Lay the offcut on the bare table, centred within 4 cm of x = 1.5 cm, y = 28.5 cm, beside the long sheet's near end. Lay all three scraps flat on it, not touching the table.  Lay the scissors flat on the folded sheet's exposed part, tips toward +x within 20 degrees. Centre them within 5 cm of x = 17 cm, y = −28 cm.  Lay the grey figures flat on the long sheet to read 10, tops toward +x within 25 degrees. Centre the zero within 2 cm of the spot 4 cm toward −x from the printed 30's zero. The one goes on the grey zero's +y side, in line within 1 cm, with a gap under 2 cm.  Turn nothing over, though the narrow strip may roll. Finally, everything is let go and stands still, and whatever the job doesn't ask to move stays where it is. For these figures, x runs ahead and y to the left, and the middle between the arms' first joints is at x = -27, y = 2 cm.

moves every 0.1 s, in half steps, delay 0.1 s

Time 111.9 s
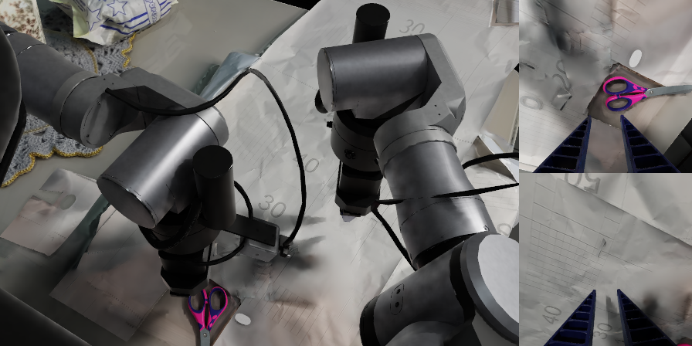C555 R534671349508600502476504403030e534596283 L479672321504600500484501401040e421594349

R523504497500520504500 L530502483502518499500
R520504496502518504500 L525502488502516499500
R521504498502522504500 L528502484502520499500
R527506498502522504500 L530502479499520498500
R513504499501512502500 L517500493499510498500
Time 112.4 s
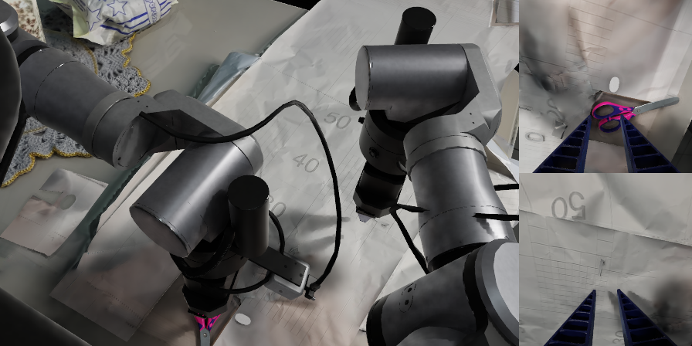C555 R540671349505600502459504409030e536595282 L486673316505600500468501405040e429594345

R510504498501510502500 L513500495500508500500
R512504497502512504500 L516500491500512500500
R514504497502512504500 L517500489500512500500
R511504495499510503500 L512500493502508499500
R507504497499508503500 L510498494502506499500
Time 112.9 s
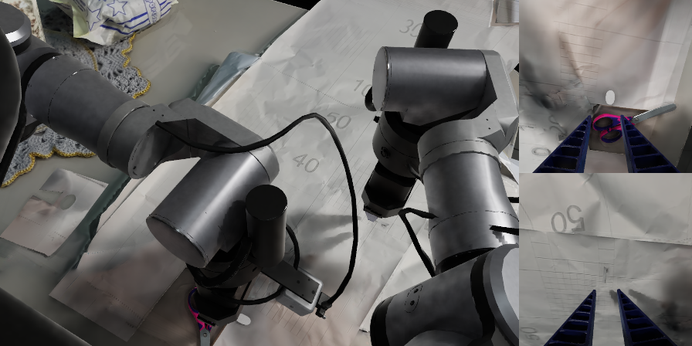C555 R543672349503600503450504414030e536595281 L491674313505600499459501409040e433594342

R506502500501508502500 L511498495500506500500
R507500501503508501500 L511500495500508500500
R508502499501508502500 L510500494500508500500
R506504498 L507498497
L503498501
